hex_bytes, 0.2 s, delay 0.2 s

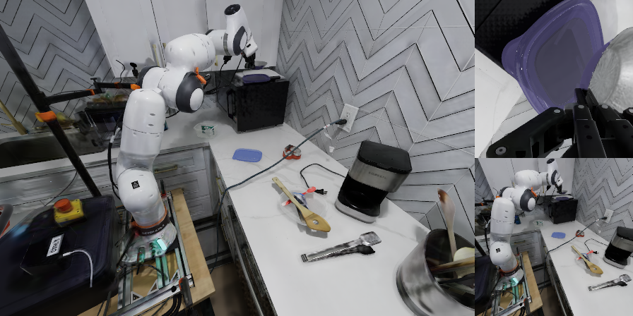R 91 158 1139, 31 70 64, 28 -71 64, 5. Camera 586, -1 58 82, 100 1 0

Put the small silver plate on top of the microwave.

8038098118027F6807FFB
